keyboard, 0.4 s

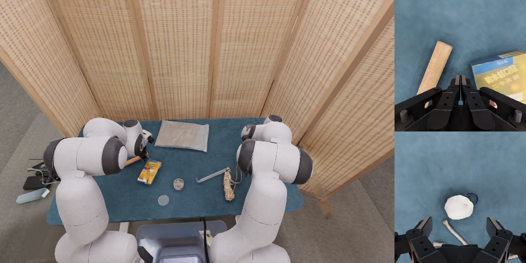R 400 1035 677, 0 100 -1, -27 -1 -96, 80. L -306 1055 654, 1 100 0, 84 -1 -54, 1. Camera 1098, 2 77 64, 100 -2 0

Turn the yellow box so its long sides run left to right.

L> d35 f9 s3 x1
